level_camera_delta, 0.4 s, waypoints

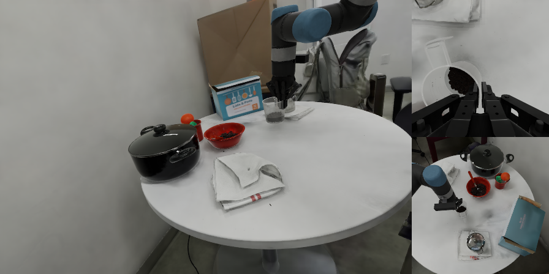R 234 243 722, -6 100 8, 61 10 -79, 4. Camera 361, -9 40 91, 98 22 0

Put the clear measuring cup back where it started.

R453504498499500500496
